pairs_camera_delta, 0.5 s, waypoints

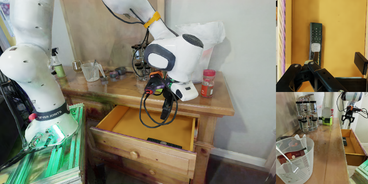R 124 96 627, -10 72 68, 35 -62 70, 65. Camera 360, -10 -89 -45

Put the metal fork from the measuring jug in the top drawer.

position x=-34 y=-130 z=-49 rotation rx=-0.6 ry=+0.0 rz=+2.1
